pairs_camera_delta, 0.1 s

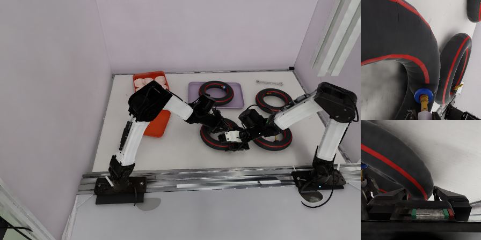R 207 113 1173, -65 41 64, 19 90 -39, 43. L 215 32 1209, 80 30 52, 56 -69 -45, 11. Camera 939, 0 -71 -71

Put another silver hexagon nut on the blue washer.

R: position x=+2 y=+4 z=+0 rotation rx=-0.6 ry=+0.0 rz=-1.1 grip=-9 | L: position x=+5 y=+3 z=+3 rotation rx=+0.1 ry=+0.0 rz=-0.3 grip=-11
